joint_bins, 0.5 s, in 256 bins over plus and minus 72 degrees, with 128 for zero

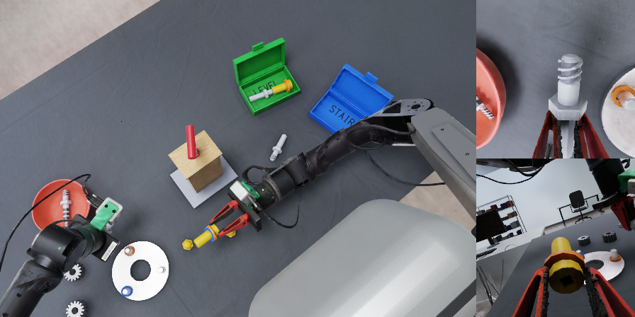R joints -7 148 -74 -66 21 37, 303 49 127, 7 99 14, 94 -2 -34, 25. L joints -25 135 -74 24 74 8, 465 268 75, 17 -6 -98, -94 -30 -14, 14. Camera 222 61 919, 21 -17 -96, -63 -77 0

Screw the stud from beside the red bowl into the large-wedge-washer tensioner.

122 125 129 160 136 22 15 129 138 164 159 142 141 0
